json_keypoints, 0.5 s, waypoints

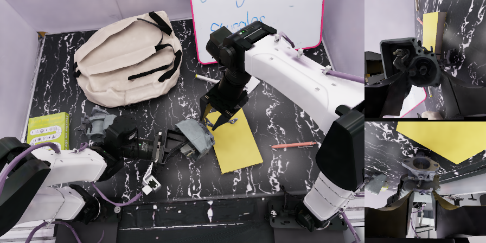R 234 -48 142, -22 22 -95, -65 -76 -2, 37. L 181 30 82, -9 -96 -27, -11 28 -95, 62. Camera 9 -19 717, 36 8 -93, 2 -100 -8
{"right": {"points": [261.1, -74.4, 256.1, 252.9, -26.5, 142.8, 215.9, -69.8, 141.4]}, "left": {"points": [192.3, 145.2, 114.2, 176.9, 41.5, 42.7, 185.6, 18.7, 121.2]}}

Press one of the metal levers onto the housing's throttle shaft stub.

{"right": {"points": [254.9, -70.5, 236.8, 237.4, -34.6, 123.2, 224.3, -49.6, 122.3]}, "left": {"points": [192.3, 145.2, 114.2, 179.1, 35.9, 62.2, 183.5, 24.4, 101.7]}}
